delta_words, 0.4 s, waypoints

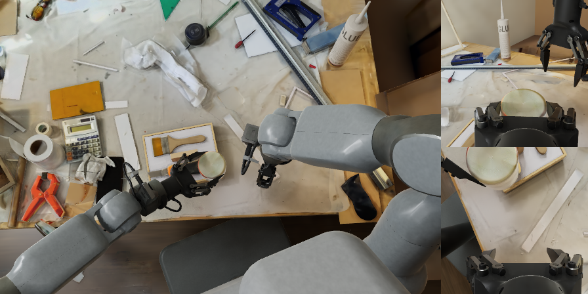R 125 1053 249, 0 100 0, 31 0 95, 88. L -19 1036 256, 74 42 53, 57 2 -82, 75. Camera 1193, 0 96 28, 100 0 0

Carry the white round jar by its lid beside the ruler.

R right 0 tipaway 0 open 1 L right 112 down 69 near 31 tipnear 3 cw 2 tipleft 2 close 40
